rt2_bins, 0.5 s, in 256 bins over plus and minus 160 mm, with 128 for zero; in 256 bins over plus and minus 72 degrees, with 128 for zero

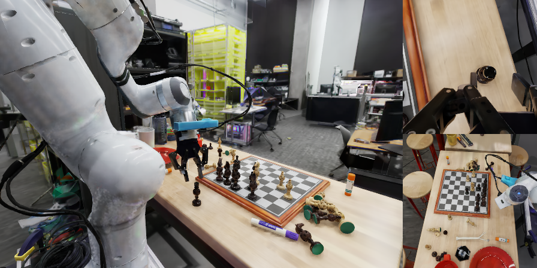R 271 82 93, -13 -45 -88, -97 25 1, 43. Camera -103 -384 399, 64 73 -26, 75 -66 0

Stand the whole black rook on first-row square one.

0 127 125 121 128 128 128 123
